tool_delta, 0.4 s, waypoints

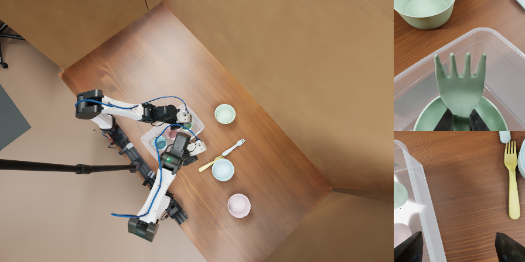R -28 981 122, 35 90 27, 43 10 -90, 60. L -53 1063 284, 74 67 0, 2 -3 -100, 13. Camera 1168, 0 98 22, 100 0 0

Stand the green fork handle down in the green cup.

R500500500500500500501 L506499499503502500487
